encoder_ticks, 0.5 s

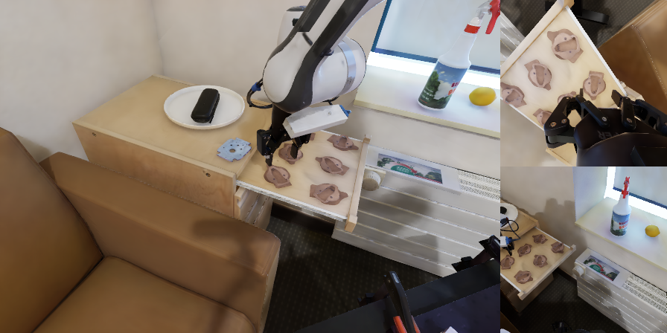R joints 21 37 0 -118 2 155 5, 539 200 28, -2 1 -100, -20 98 2, 71. Camera 45 432 492, 70 -21 -68, -24 -97 5
2286,2466,2044,702,2069,3812,2109,71

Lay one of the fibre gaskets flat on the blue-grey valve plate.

2287,2478,2044,712,2068,3817,2111,71
